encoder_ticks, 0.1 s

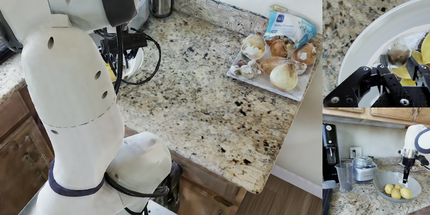R joints 65 11 -31 -130 9 141 -18, 444 298 94, 0 0 -100, -71 70 0, 36. Camera -168 -206 846, 54 31 -78, 49 -87 0
2783,2177,1699,570,2154,3650,1841,36

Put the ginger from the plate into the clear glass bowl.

2783,2177,1699,570,2154,3650,1841,6
